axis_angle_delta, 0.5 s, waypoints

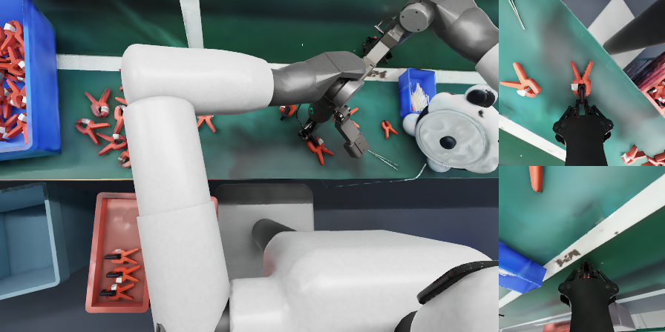R 569 -249 30, 13 -11 -98, 63 77 0, 10. L 328 -49 29, -13 -12 -98, -68 74 0, 11. Camera 150 195 718, 13 -10 -99, -2 -99 10

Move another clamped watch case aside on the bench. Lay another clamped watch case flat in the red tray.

right position: -0.4 0.3 2.0; rotation: -0.35 0.59 -0.73 0.9; gripper: 0.0
left position: -0.5 0.9 2.1; rotation: -0.73 0.42 0.54 1.3; gripper: 0.0
